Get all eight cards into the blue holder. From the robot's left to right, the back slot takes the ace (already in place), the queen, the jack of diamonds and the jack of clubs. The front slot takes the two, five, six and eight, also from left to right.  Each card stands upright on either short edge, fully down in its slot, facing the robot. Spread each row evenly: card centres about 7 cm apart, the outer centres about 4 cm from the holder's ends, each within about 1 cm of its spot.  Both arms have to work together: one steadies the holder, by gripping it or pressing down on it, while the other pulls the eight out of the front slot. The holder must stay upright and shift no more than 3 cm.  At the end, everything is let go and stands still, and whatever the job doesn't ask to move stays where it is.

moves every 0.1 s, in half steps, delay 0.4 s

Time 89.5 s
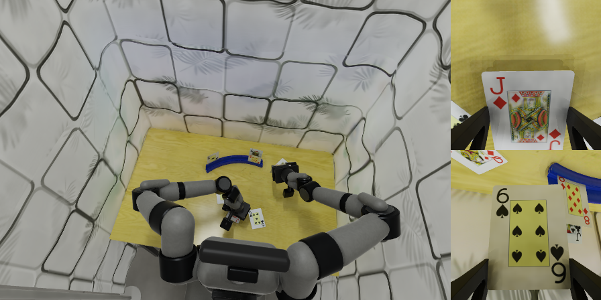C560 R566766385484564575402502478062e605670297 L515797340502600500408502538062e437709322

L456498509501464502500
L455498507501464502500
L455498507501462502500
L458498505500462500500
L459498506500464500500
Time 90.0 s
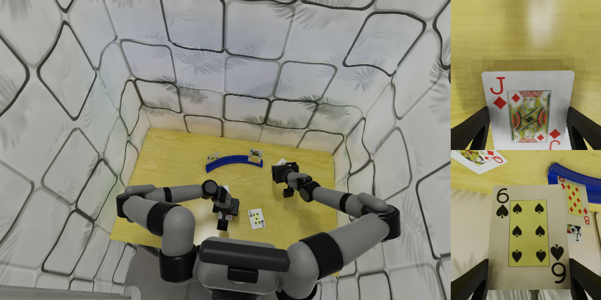C560 R566766385484564575402502478062e605670297 L506797340502600500400502509062e428706317

L461498508500464500500
L462496507500464500500
L462496507502464499500
L462496507502464499500
L461498508500464500500
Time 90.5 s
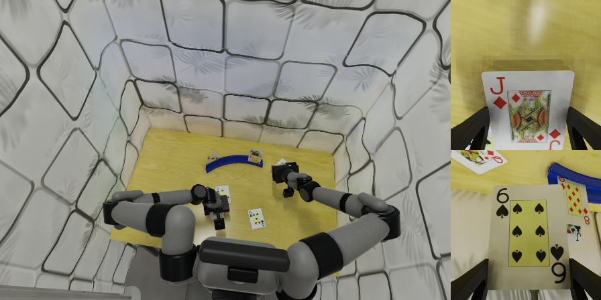C560 R566766385484564575402502478062e605670297 L495797341500600500403500475062e421702311

L461496508502464499500
L462496507502462499500
L478504504500478500500
L494512505
L505514506
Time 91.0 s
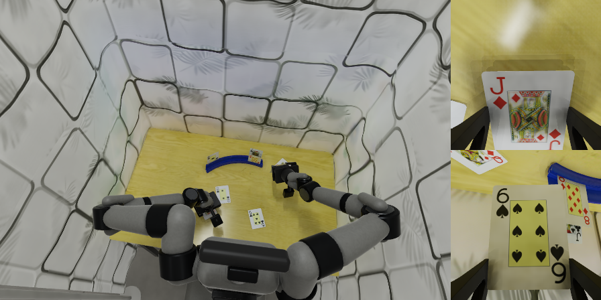C560 R566766385484564575402502478062e605670297 L485797342500600500417500445062e417699306

L508516507
L511508507
L511500507
L509496508503502498517
L507496509503502498517
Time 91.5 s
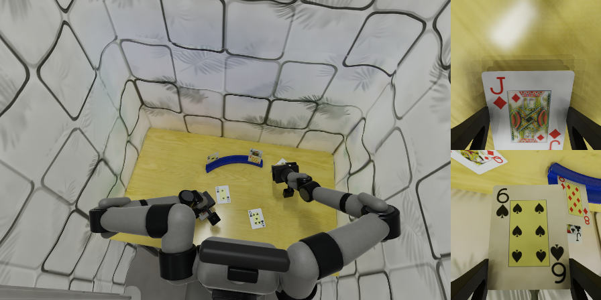C560 R566766385484564575402502478062e605670297 L480800342499600499423499436062e416699304

L507496509503502498511
L506496508
L506496505
L505498504
L501480504499502498500
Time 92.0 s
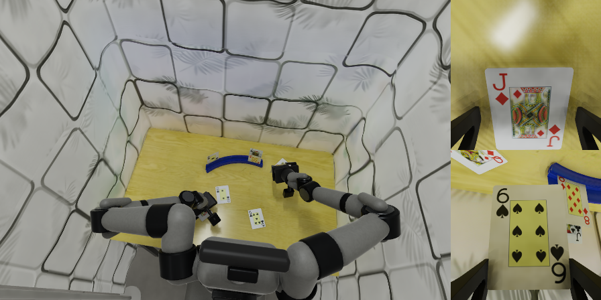C560 R566766385484564575402502478062e605670297 L481801342500600499423499436077e416699304

L496460505496502495500
L482446519486500488500
L463446531478498482500
L455454537475496481500
L460464526473498481500
